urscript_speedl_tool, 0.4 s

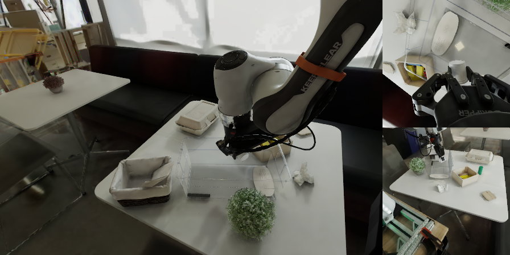R 126 464 524, 16 96 23, -93 22 -31, 40. Camera 573, -4 56 83, 100 7 0

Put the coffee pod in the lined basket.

speedl(in_tool([-0.070, 0.178, -0.116, -0.19, -0.07, -0.26]), a=5)
rq_move(253)
